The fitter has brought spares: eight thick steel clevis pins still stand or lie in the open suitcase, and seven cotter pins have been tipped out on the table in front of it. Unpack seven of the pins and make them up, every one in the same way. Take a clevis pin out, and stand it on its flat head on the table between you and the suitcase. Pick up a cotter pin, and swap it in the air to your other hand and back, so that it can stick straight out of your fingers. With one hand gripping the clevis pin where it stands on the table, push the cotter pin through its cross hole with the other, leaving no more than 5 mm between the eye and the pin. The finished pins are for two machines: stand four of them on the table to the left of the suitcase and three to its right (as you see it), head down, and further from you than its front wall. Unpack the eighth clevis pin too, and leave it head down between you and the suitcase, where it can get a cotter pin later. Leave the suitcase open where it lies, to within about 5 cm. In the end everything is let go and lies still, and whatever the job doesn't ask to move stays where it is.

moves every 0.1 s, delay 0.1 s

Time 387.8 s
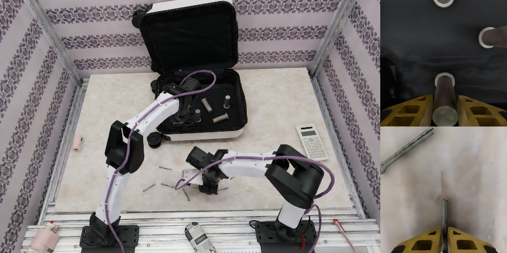C557 R502744337480598503508499600003 L483723398503597524600496503020

R506508495 L501429503515501491490
R506508495 L501424501516501490490
R506508495 L501429501515501491490
R506508495 L502420498518502490490
R506508495 L502423497517502490490
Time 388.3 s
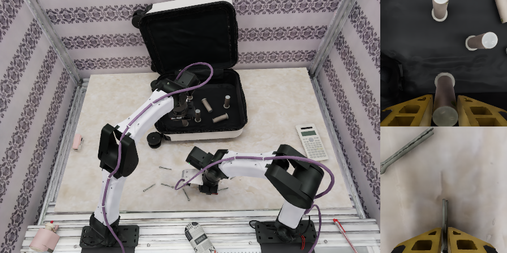C557 R502744337480598503508499600003 L483712398508595531600491502020

R507500496500500498498 L503427489516504491490
R508492497502500499498 L503431482515506492490
R511483499507498499498 L504443472512510495490
R514474502512497500498 L506452467510513497490
R516468506518496502498 L508460465508515498490
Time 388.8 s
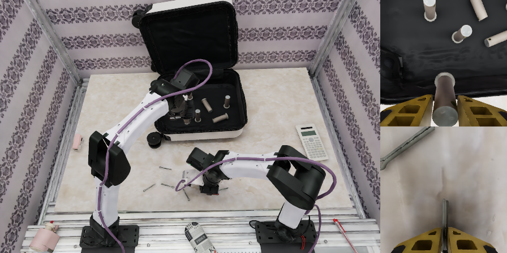C557 R503743337480598506507496600003 L485701391513592536599487496020

R518468509521495502498 L508464464507515499490
R520472511524494501498 L507465463506515499490
R519474514525494501498 L505465462505515499490
R517473516527494502498 L504465461505516499490
R513470519528494504498 L504466461505516498490
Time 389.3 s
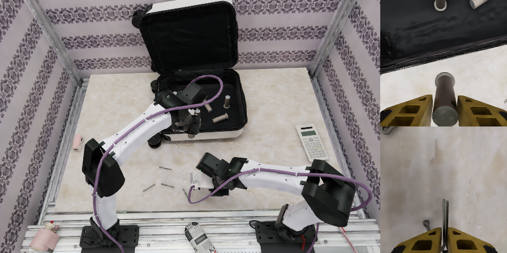C557 R511734338478594527500473596003 L490701376515594531597492478020

R511468520529494505498 L503472463504516499490
R510467521530494506498 L502477466503515499490
R510467520529494506498 L500486474503515499490
R509467520529495506498 L499494480503515499490
R506468519526495505498 L499500488503516498490
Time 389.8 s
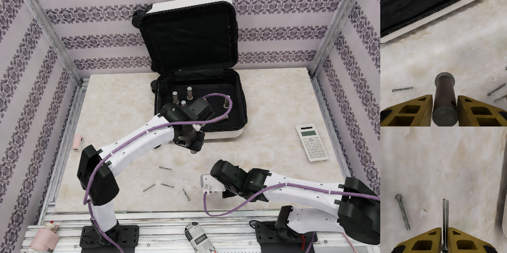C557 R518727342472581551493445583003 L492705361514596523592496461020

R504470517523496505498 L504502495504516496490
R500476514517498505498 L508503499505517495490
R498481511512499505498 L510505501505517494490
R496484509508500504498 L511508501505518495490
R496486507507501505498 L511511500504518496490
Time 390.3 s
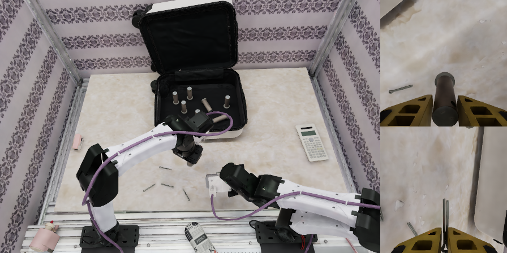C557 R520722345468571563489432572003 L489718356510598515584500446020

R496486507506501505498 L512511501504516496490
R496486506506501505498 L512512503503514496490
R496488505504501505498 L512505505503510495490
R498492503503501503498 L511505506503508496490
R498496502 L510503506504507496490
